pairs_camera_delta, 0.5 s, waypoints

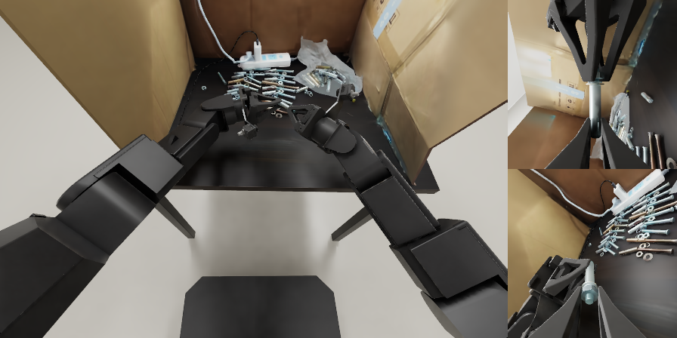R 96 -139 548, -56 -57 60, 63 18 75, 16. L 60 -170 580, 98 -21 4, 12 66 74, 10. Base. Camera 555, 0 -50 -87

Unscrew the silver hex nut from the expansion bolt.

R: position x=-2 y=+2 z=+1 rotation rx=+32.8 ry=+34.0 rz=-37.2 grip=-16 | L: position x=-1 y=+1 z=+2 rotation rx=-0.3 ry=-0.2 rz=-0.1 grip=-10
